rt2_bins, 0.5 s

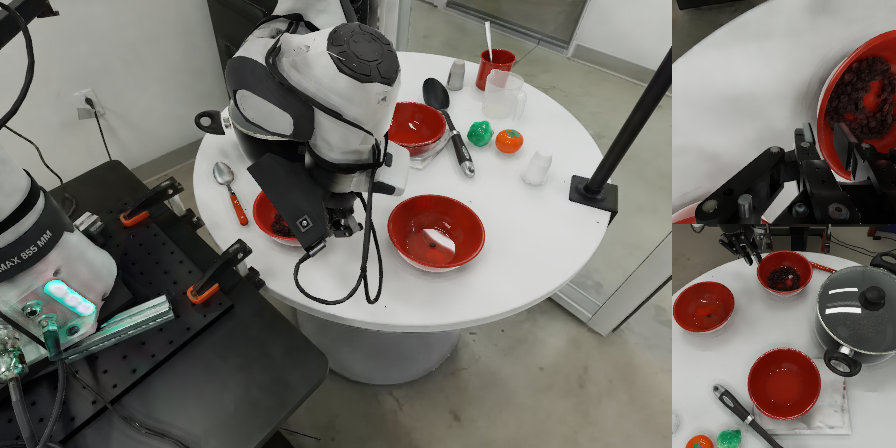R 347 -144 82, 5 28 -96, 17 94 29, 24. Camera 60 -468 576, 46 47 -75, 69 -72 -3

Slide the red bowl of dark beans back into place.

0 129 132 116 128 128 128 184
